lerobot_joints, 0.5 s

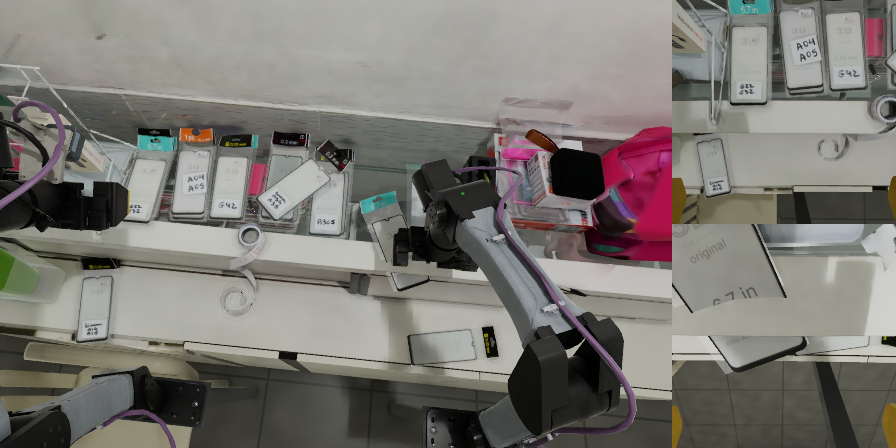R joints 22 103 82 -71 0 21, 295 -188 101, -4 -1 -100, 3 -100 1, 93. L joints 13 77 98 -83 5 11, 277 359 308, 49 2 -87, 1 -100 -1, 93. Camera 54 -26 879, 36 2 -93, 10 -99 1
{"right_j1.pos": 22.0, "right_j2.pos": 103.3, "right_j3.pos": 81.8, "right_j4.pos": -71.1, "right_j5.pos": -0.4, "right_j6.pos": 20.7, "right_grip.pos": 100, "left_j1.pos": 12.9, "left_j2.pos": 76.9, "left_j3.pos": 98.1, "left_j4.pos": -82.6, "left_j5.pos": 5.3, "left_j6.pos": 11.0, "left_grip.pos": 100}

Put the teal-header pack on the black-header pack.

{"right_j1.pos": 25.5, "right_j2.pos": 116.1, "right_j3.pos": 99.5, "right_j4.pos": -74.4, "right_j5.pos": -0.1, "right_j6.pos": 6.1, "right_grip.pos": 100, "left_j1.pos": 12.9, "left_j2.pos": 76.9, "left_j3.pos": 98.1, "left_j4.pos": -82.6, "left_j5.pos": 5.3, "left_j6.pos": 11.0, "left_grip.pos": 100}
